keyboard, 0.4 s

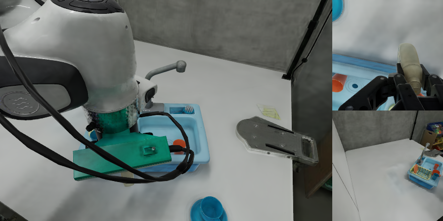R -84 386 267, -1 99 11, -97 1 -23, 28. Camera 566, 1 64 77, 100 -2 0

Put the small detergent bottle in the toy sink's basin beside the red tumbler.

> d26 r1 w33 x28
